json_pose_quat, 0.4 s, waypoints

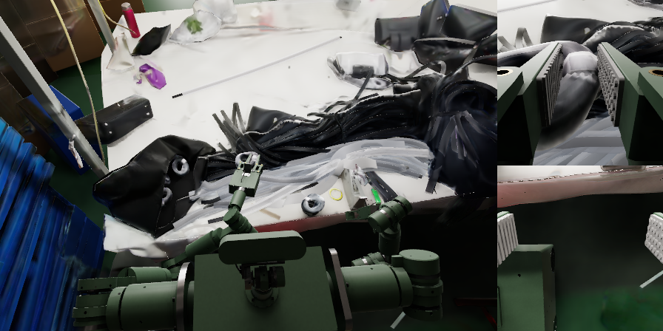R 318 -435 138, 29 1 -96, -2 -100 -2, 85. L 554 -33 263, 88 -29 -38, -29 -96 6, 25. Camera -124 30 1277, 54 -3 -84, -7 -100 -1
{"right": {"position": [0.318, -0.435, 0.138], "rotation": [0.009, -0.989, 0.012, -0.148], "gripper": 0.085}, "left": {"position": [0.554, -0.033, 0.263], "rotation": [0.105, 0.824, -0.106, 0.546], "gripper": 0.025}}

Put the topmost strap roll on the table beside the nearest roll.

{"left": {"position": [0.497, -0.131, 0.150], "rotation": [0.161, 0.806, -0.280, 0.497], "gripper": 0.000}}
